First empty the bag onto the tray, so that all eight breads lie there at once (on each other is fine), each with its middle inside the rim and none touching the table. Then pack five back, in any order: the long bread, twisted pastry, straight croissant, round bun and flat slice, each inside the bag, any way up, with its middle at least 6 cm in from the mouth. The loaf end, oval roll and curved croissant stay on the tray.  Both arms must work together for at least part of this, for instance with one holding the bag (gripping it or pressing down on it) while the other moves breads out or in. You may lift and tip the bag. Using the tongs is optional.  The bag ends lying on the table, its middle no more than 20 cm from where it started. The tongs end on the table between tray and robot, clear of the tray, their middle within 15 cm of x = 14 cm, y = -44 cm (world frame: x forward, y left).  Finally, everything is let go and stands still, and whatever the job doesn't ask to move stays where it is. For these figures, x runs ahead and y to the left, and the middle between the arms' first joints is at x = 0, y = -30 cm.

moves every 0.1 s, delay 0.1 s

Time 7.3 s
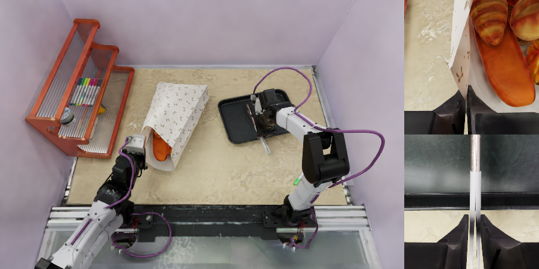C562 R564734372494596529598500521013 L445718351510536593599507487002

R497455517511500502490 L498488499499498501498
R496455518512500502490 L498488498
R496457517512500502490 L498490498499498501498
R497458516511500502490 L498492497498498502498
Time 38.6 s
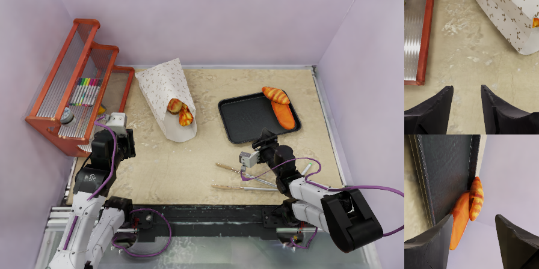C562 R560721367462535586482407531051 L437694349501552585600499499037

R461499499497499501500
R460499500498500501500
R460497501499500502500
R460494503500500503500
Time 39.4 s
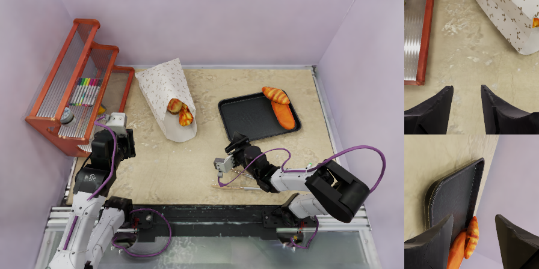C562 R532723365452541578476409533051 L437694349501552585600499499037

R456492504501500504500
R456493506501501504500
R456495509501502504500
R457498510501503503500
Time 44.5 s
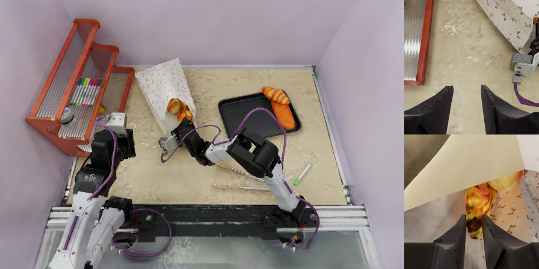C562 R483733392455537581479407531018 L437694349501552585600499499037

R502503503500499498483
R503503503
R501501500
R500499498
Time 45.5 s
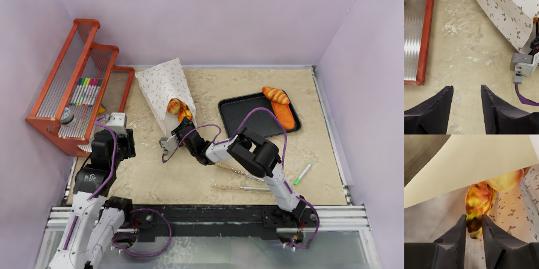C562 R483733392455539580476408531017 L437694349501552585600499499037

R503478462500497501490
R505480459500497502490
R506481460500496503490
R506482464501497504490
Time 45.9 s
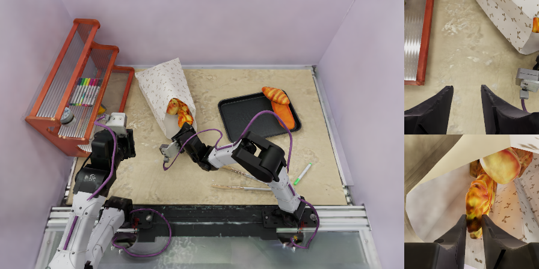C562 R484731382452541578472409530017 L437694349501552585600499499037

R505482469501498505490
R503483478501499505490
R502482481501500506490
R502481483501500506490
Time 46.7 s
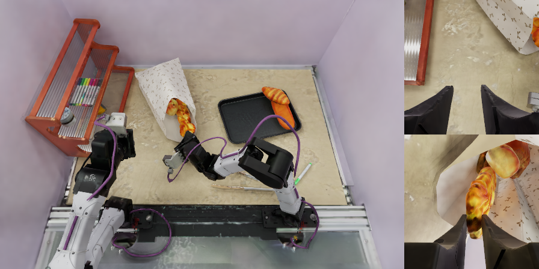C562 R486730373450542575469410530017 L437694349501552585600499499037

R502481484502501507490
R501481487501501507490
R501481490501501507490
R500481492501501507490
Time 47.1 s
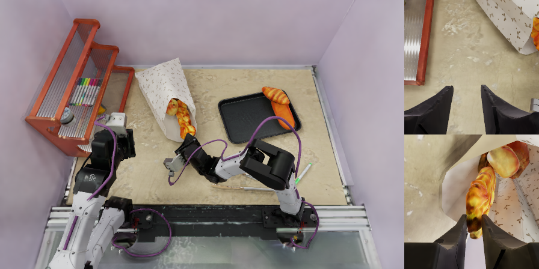C562 R487730370449542575469410529017 L437694349501552585600499499037

R501482493502501506490
R501483493502501506490
R501483493501501506490
R500483494501501506490
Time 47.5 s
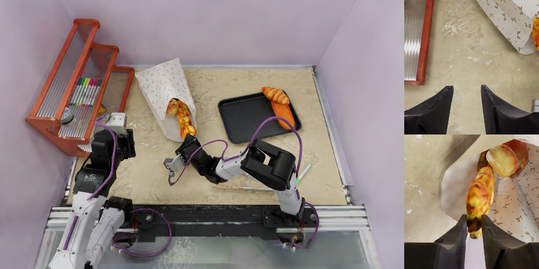C562 R487729369448541575470409529016 L437694349501552585600499499037

R498486497501501505490
R499493499501501503490
R501499501
R501502501
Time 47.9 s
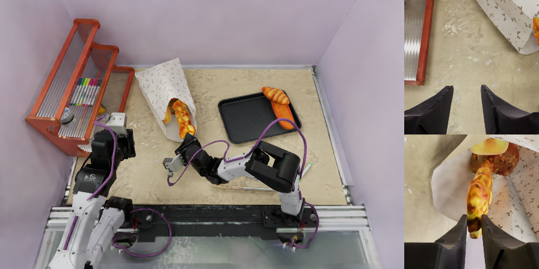C562 R486725368447538576475408529016 L437694349501552585600499499037

R501502501
R501502501
R500502500
R500502500
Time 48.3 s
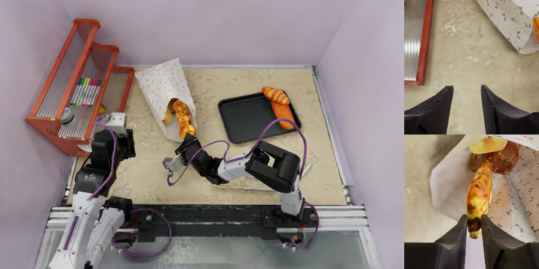C562 R487725369447538576475407529016 L437694349501552585600499499037

R500502500
R500502500
R500502500
R500502500
R501500497
R502498494
R505494482
R506488471
R508484461
R509483457
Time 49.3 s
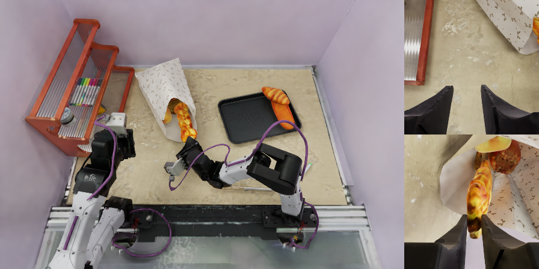C562 R488724361446538575473408528016 L437694349501552585600499499037

R512489462
R515495462499503499490
R517497462499504498490
R517497464499504498490
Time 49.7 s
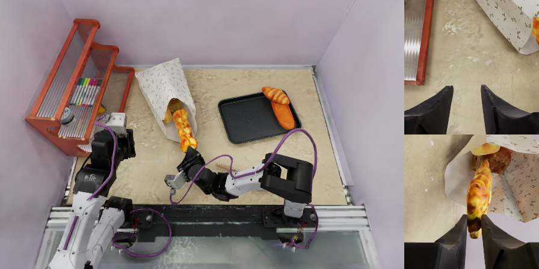C562 R489721348445537575475407527016 L437694349501552585600499499037

R517495462500504499490
R518496462500504498490
R519498464500504498490
R521498464500504497490
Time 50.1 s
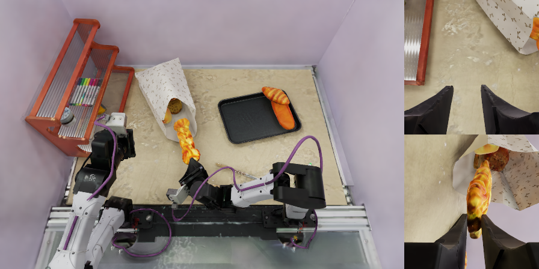C562 R491718334443536574475407526016 L437694349501552585600499499037

R523498464500505497490
R523499470500505497490
R532499478500505497490
R542500487500505496490
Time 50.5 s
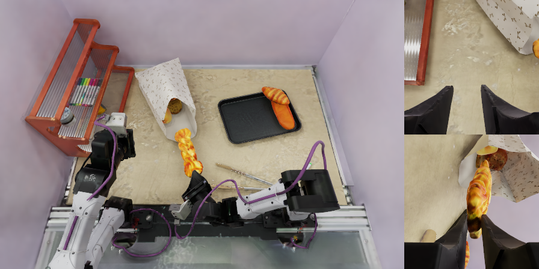C562 R495716323442536574477407527016 L437694349501552585600499499037

R551500501501505495490
R553499511501504496490
R551500518501504496490
R548501524501503495490
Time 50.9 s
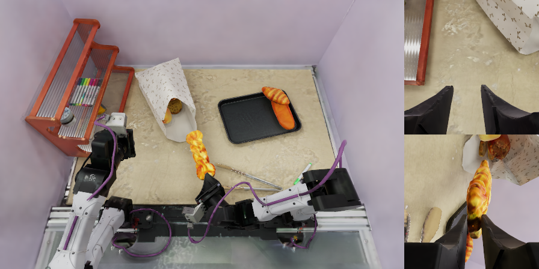C562 R509715323443535575478406528016 L437694349501552585600499499037

R543501529501502494490
R540502530501499493490
R527505521501497492490
R523505521500495491490
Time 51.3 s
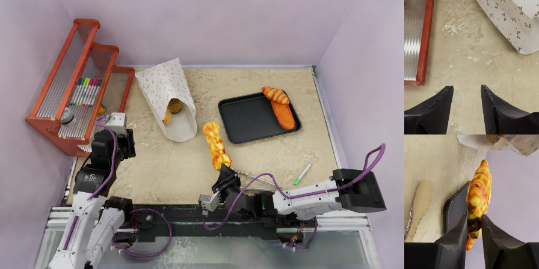C562 R523712332447533578483406529016 L437695349501552585600499499037

R520506524500493491490
R527506531499494491490
R520506523499493491490
R515506519499491491490
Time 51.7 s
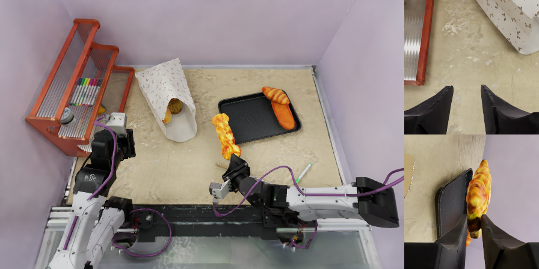C562 R532710342449532579484405529016 L437695349501552585600499499037

R514509520498489491490
R521511526497490491490
R517510520497491492490
R512511516497489493490
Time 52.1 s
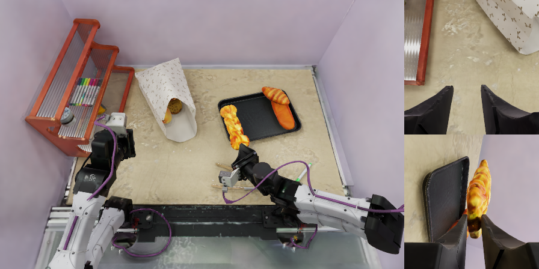C562 R541709352450533580483406529016 L437695349501552585600499499037

R511513515497487494490
R519513522497488495490
R514510516497490496490
R509509513498488497490
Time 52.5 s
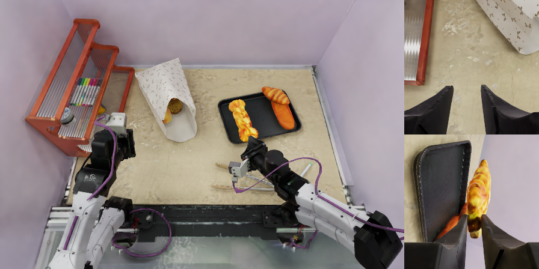C562 R551711360452536579480407531016 L437695349501552585600499499037

R508508513498487498490
R518508520499489499490
R514503517500491499490
R509499516502489500490
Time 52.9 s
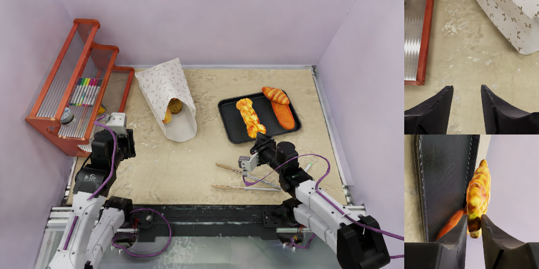C562 R560717365452542577478409536016 L437695349501552585600499499037

R509495517504488501490
R520493525505490502490
R516491522505491501490
R512490522506490501490
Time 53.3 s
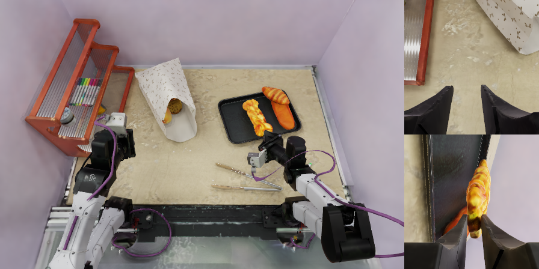C562 R568721369451544575478410538016 L437695349501552585600499499037

R513490523507489501490
R519495525506490501490
R519504523505492501490
R509506518506491501490
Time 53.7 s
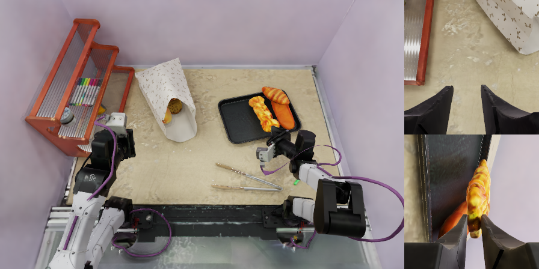C562 R576723376449543575478410537016 L437695349501552585600499499037

R502507513506491501490
R500500510506492501490
R498498508507493501490
R496499506505494501490
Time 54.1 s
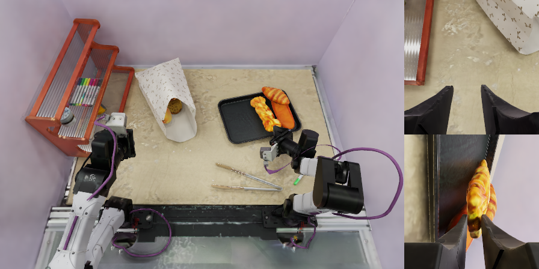C562 R578727378447541574477409534016 L437695349501552585600499499037

R495504505504494501490
R496507502502495501490
R495508501502495501490
R495509499501495502490
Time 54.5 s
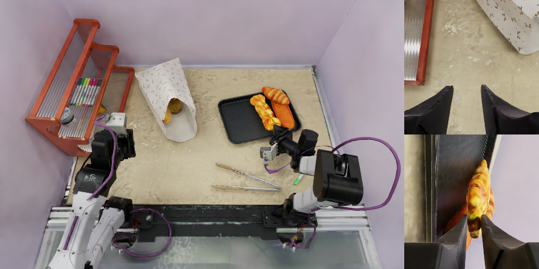C562 R578728380446540574476408531016 L437695349501552585600499499037

R495510498501495502490
R495511496500495502490
R495508496500496502490
R495507495499496502490
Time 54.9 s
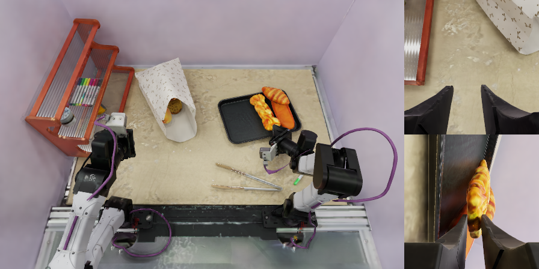C562 R578730380446539575475408529015 L437695349501552585600499499037

R495506495498496502490
R495506495498496502490
R495506495498496502490
R495506495498496502490
R495506495498496502490
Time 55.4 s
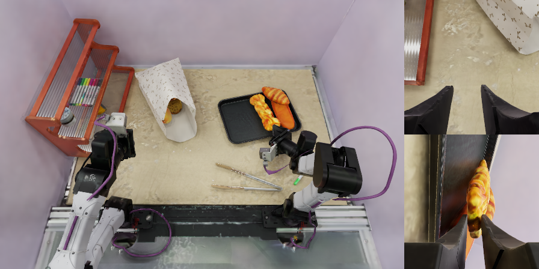C562 R578730380446538575475408529015 L437695349501552585600499499037

R495505495498497502490
R496505496498497502490
R497504497498498502490
R498504497
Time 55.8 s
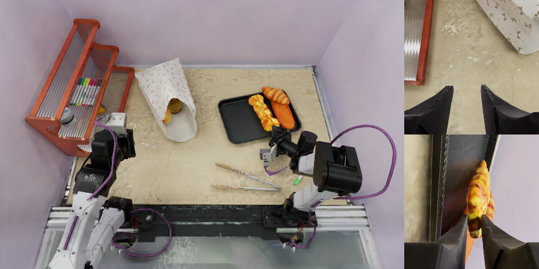C562 R577730379443537573475407528015 L437695349501552585600499499037

R499503498
R500503499
R501503499
R501503500
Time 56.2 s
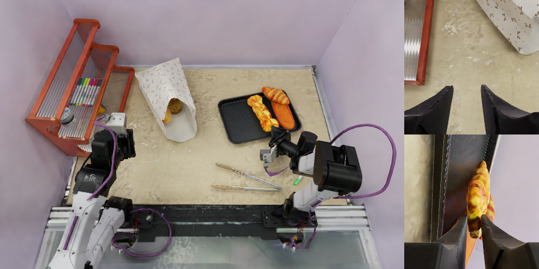C562 R576731379442537572476407528015 L437695349501552585600499499037

R501502500
R501502500
R501502500
R501502500
R501502500
R502502500
R502502500
R502502500499501500517 L505501502500498500500
R501502500499501500517 L510503503500495501500
R502501496499501500516 L523506507502489502500
R502497493 L529509511503482503500
R502494494 L518507512504480503500
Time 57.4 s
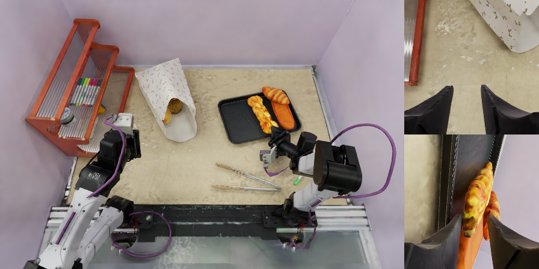C562 R576733377442540571477408533032 L447697349502554584600501496037

R503487488504500499500 L513507514508475503500
R503484481504500499500 L511503516513471502500
R503483479505499499500 L517500514514476501500
R495477479505498499500 L522504514515476502500
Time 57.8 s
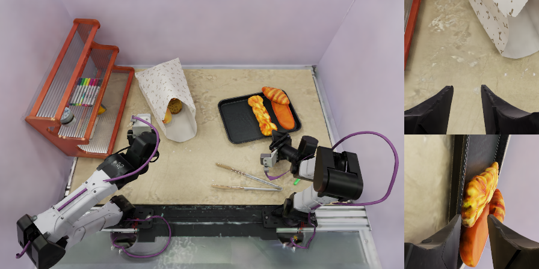C562 R578732372444541572478409534032 L456703351487552584599508510037

R488474478503497499500 L522500516517475501500
R484474478502497500500 L523494516519477500500
R485482485498498502495 L523493514517480499500
R486497492492500504495 L515494511515481499500
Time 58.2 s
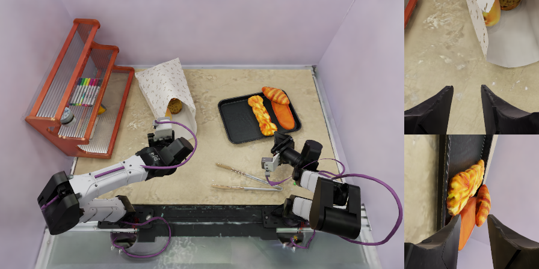C562 R575722367444536574476407528031 L466709355470545584595510528037

R489507496488501505500 L511495509512483500500
R492501500491502504500 L508496506510486502500
R495491505496502503500 L504496504508489503500
R497484509500502502500 L501494503507491504500
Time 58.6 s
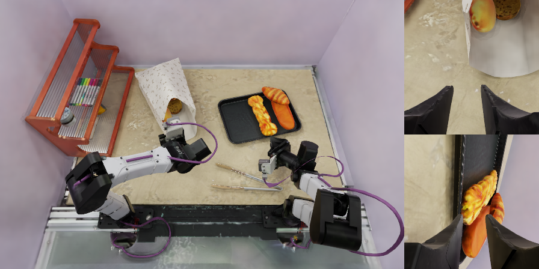C562 R572728363443545568482412543027 L472712358460541582591506541037

R497482511 L498492502506493504500
R496482512500501502495 L496489501506496504500
R493482513499501503495 L493488500505498505500
R491481515497502504500 L493487500504499505500
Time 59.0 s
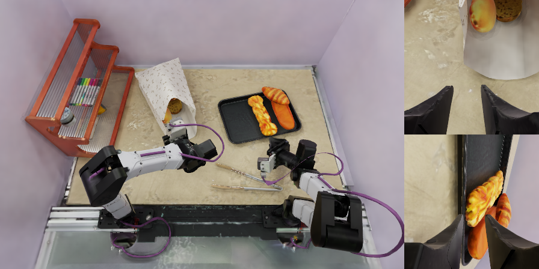C562 R571728364443547567485414548023 L474713358457540581589504546037

R491483514496502505500 L493488501504499505500
R493486512496502505500 L493488501504499505500
R496488510498502503500 L494489501503499505500
R497488509 L496492501502500504500
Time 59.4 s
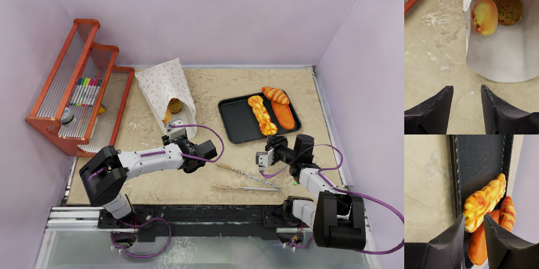C562 R569727365442550565490417555023 L472711358455536581588505547037

R498486509503500501500 L498495500
R498484510505499500500
R498483511506499500500
R498482511506499500500
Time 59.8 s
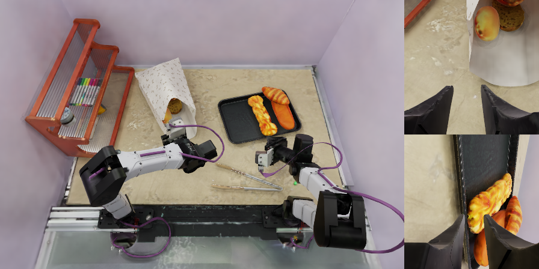C562 R569728365443551564491418557023 L472709358454534582588507547037

R498484510506499500500
R498489507505499500500
R499493504504499500500
R499495502
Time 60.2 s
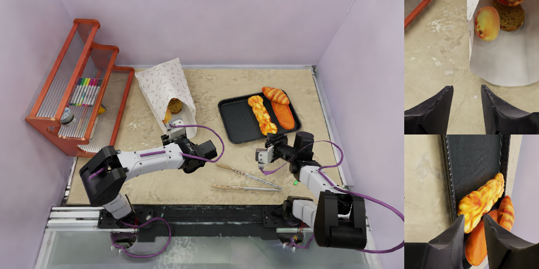C562 R569725367442549566491416554023 L472709358454534582588507547037

R499497501
R499498501
hold
hold
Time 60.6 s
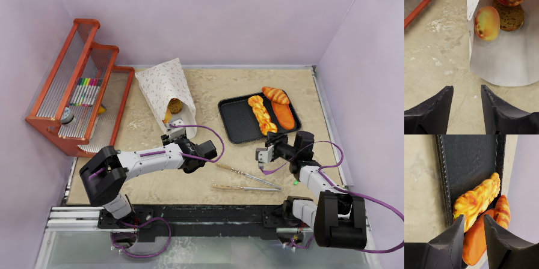C562 R569724368442547567491415552023 L472709358454534582588507547037

R499501498
R499502498
R499502498
R499502498
R499502498
R499502498
R494502501492502503495
R488502504485504507495
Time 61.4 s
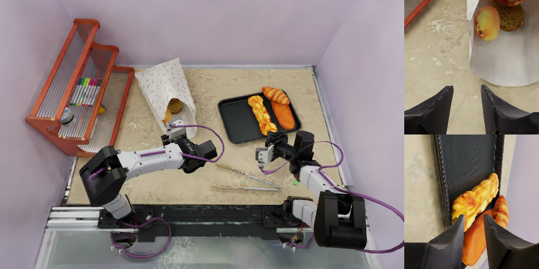C562 R568723368442547566491415552021 L472709358454534582588507547037

R484501508479506510492
R486502511475509512495
R488505510472511512492
R488509507470512512495
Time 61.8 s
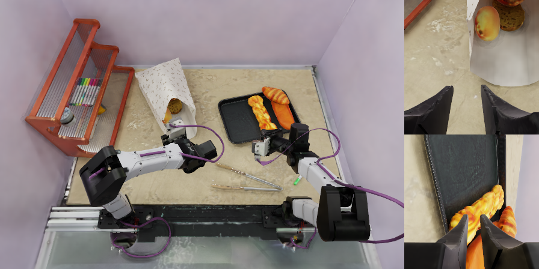C562 R561722371437551559501425566012 L472709358454534582588507547037

R488509507470511512495
R487508507470511512500
R487508507470511512493
R484506506470510512500
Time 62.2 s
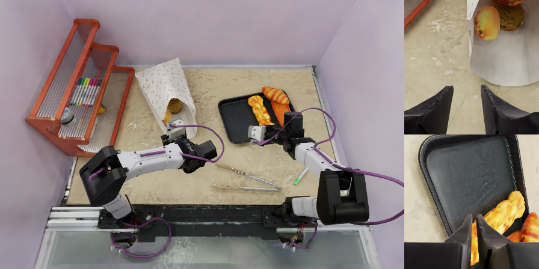C562 R556722375435557550514444582001 L472709358454534582588507547037

R482506506470510513500
R481505505471509513500
R480504505471509514500
R479503504471508514500
